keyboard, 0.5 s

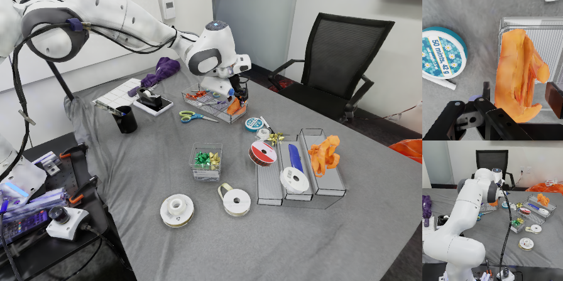R 68 515 799, 20 96 20, -71 0 71, 66. Camera 599, -5 68 73, 100 8 0

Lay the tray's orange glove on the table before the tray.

> x1
